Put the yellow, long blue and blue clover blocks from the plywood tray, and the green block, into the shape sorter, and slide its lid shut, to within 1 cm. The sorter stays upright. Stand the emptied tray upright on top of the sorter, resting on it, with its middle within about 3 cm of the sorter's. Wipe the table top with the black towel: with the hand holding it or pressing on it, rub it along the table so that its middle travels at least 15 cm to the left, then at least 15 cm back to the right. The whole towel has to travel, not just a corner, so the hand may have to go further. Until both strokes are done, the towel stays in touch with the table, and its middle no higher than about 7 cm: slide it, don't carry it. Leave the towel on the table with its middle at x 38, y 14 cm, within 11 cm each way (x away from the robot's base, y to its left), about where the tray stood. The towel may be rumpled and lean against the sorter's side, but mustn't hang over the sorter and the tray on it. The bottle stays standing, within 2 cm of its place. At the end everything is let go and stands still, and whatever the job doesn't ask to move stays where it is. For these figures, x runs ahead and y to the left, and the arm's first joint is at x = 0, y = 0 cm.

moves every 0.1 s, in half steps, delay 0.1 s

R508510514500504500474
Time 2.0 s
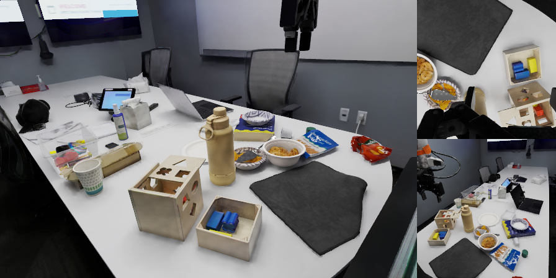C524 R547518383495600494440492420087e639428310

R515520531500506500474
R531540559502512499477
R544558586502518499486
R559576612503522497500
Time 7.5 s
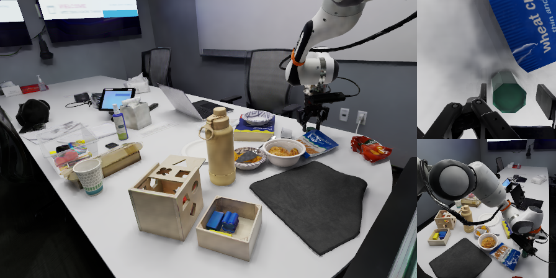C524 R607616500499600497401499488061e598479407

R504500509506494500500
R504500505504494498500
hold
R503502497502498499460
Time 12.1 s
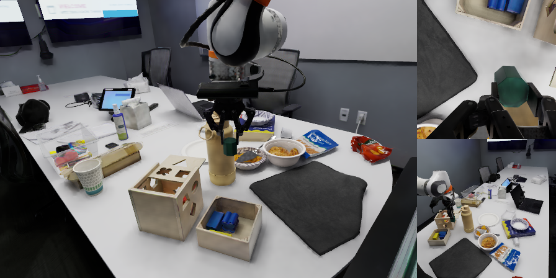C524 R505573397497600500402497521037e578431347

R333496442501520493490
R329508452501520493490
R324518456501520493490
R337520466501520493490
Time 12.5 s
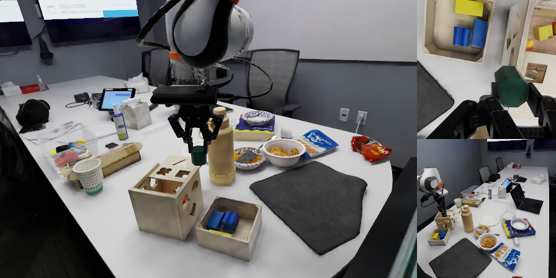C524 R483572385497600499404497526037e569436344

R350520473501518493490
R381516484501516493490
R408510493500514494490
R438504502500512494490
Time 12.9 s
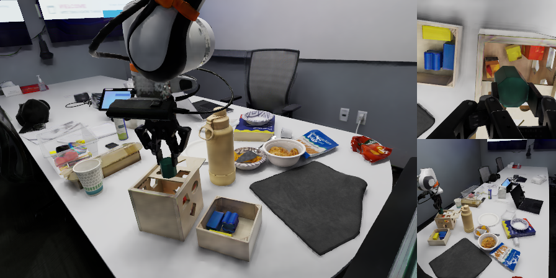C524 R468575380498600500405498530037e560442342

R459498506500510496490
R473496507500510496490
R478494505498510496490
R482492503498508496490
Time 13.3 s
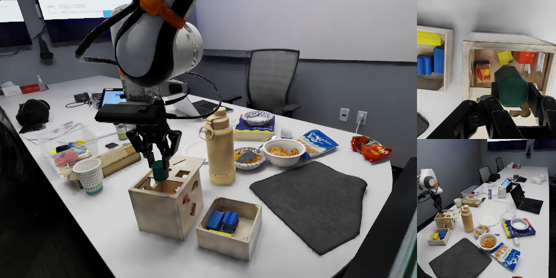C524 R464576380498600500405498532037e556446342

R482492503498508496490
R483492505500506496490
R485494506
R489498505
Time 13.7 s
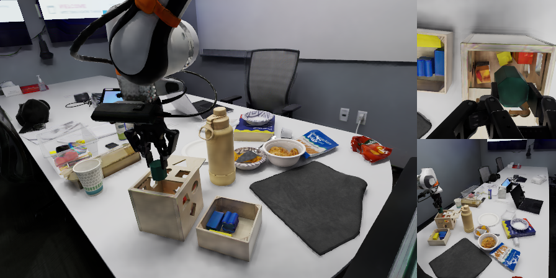C524 R462575380500600500406500534037e556446342

R494500502
hold
hold
R504498500
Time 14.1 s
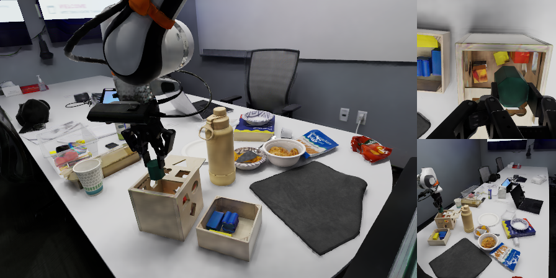C524 R461575380501600500406501535037e554448342

R504498498
R504498498
R504498498
R504498498
R504498498
R504498498
R504498498
R504498498
R504498498
R504498498
R504498498
R504498498
R502496499
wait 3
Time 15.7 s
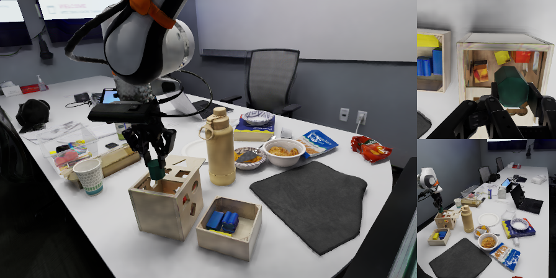C524 R461575380501600500406501535037e555447342

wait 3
R498522501
R496540502
R494566502
R490586502
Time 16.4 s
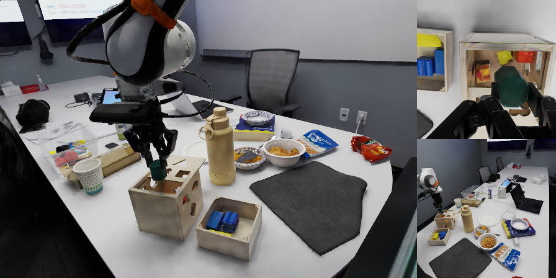C524 R463576380502600500406501535037e554448342

R484600504
R483606505
R482604508
R480600508
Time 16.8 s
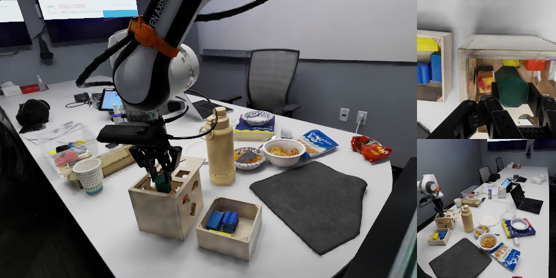C524 R464588379503600500406502535037e550452342

R476584510498500505490
R472572511499500507490
R476550525499500509490
R480532541501500513490
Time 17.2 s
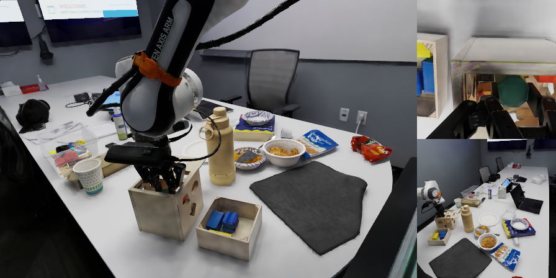C524 R465599379502600501406502535037e546458343

R488520555502500514490
R496514562502500516490
R501512556502500514490
R504512546502500514490
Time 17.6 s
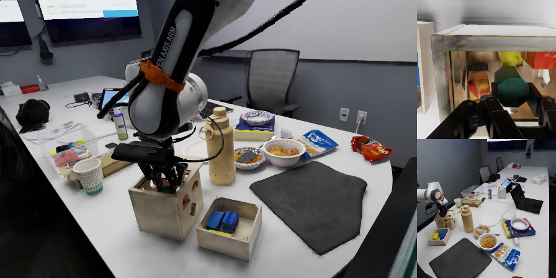C524 R464600388497600503406496535037e546459346

R501512528500500511490
R497508514499500509490
R495506504
R494506502
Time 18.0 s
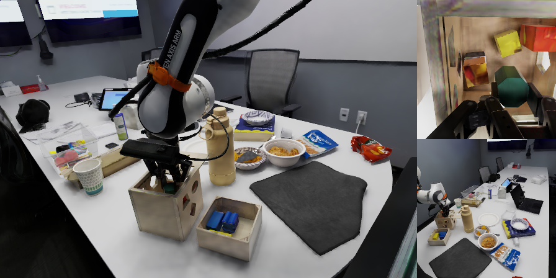C524 R465601391494600503407493535037e547460348

R494504500500498504514
R494504502500500504508
R494504502499500503508
R496504502
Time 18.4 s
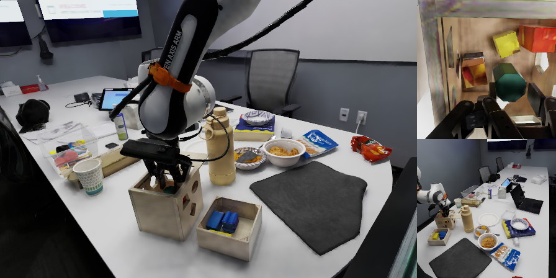C524 R465601391492600503407492535045e547460349

R498504501
R498504501
hold
hold
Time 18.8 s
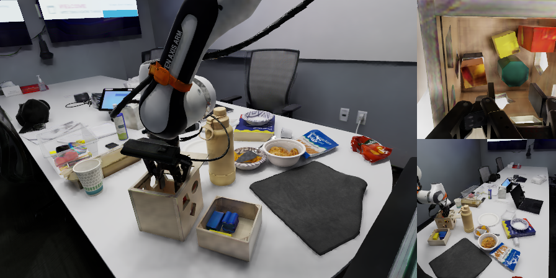C524 R465601391492600503407491535045e547459349

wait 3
R514492496
R528482490
R528450490
R524418490
R522384491
R522364491
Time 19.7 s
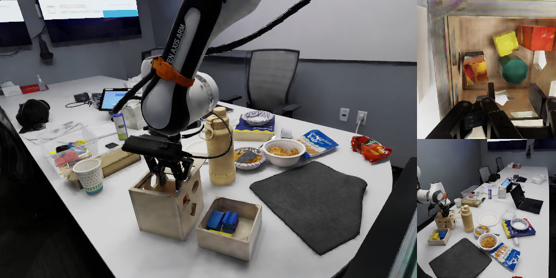C524 R465596391490599503407489536045e550455348

R539372484500488494505
R554390478501478491505
R583426466502454490500
R606456458504434488500
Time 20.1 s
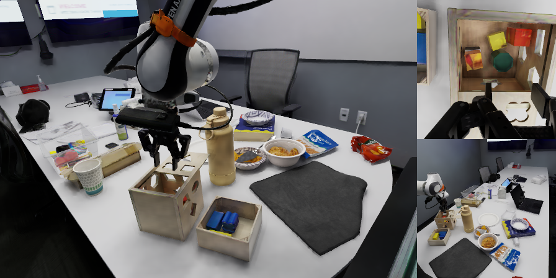C524 R467580389489599502404489527050e558446347

R622480449504420488500
R625492446502412488500
R618504451503410492500
R610512457504410494500
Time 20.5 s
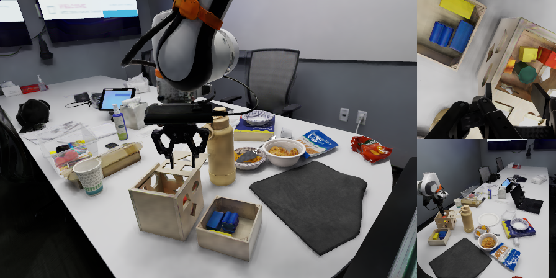C524 R481580382494600498401494486050e565439346

R598528464505410496500
R588540466505408496500
R577556472505408496500
R570568475507408497500
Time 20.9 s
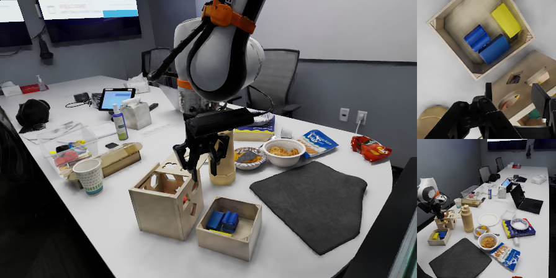C524 R493586376497600497414496449050e568437347

R561576481507410497500
R555584481507414497500
R542572487505430496500
R531556491504446498500
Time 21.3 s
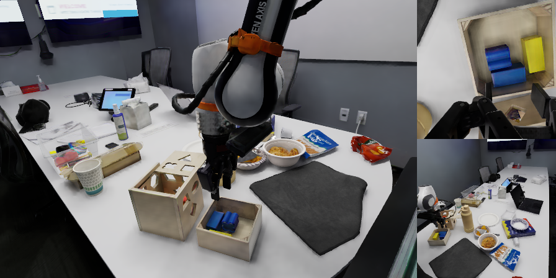C524 R502596372499600499444498417050e566439350

R514532498502466499500
R505514502502480499500
R500502506502490499500
R499498507503494501500
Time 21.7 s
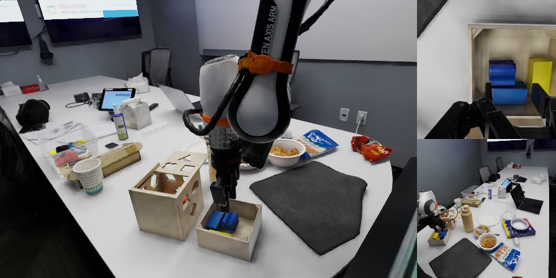C524 R505602371500600499460499408050e563442352

R499498507
R499498507
R500498506
R500498504
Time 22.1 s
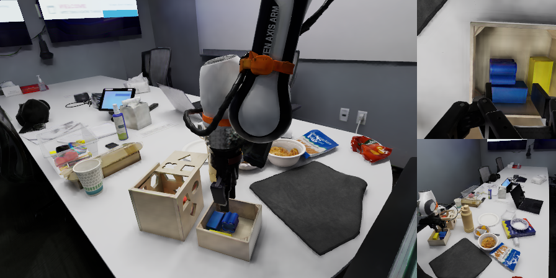C524 R505602371500600499462499407050e563442352

hold
hold
hold
hold
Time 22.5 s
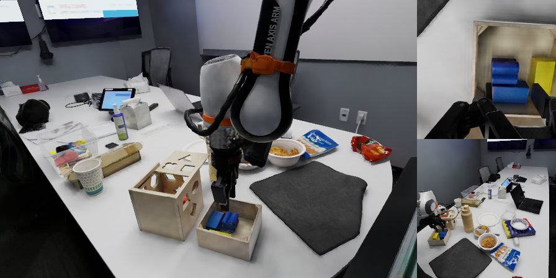C524 R505602372500600500462500407050e563442353

R496516500
R493536503500498500500
R493558503
R493580503
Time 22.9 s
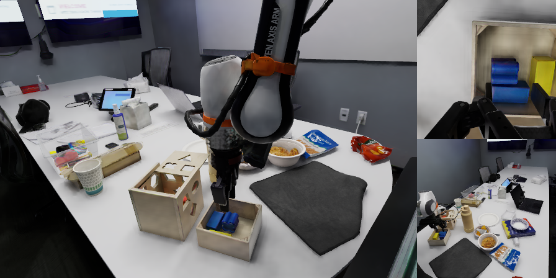C524 R505604372499600500462500407050e561444353

R499586503
R505584502
R504562505
R501538508
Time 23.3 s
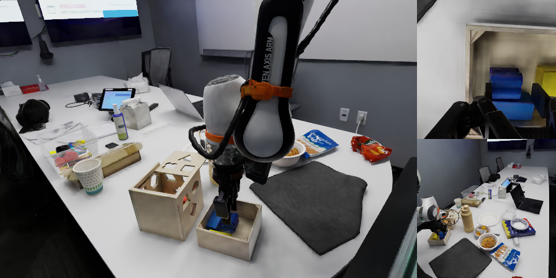C524 R506614371499600499462498407050e557450356

R496518510
R493508509
R495504509
R499506507
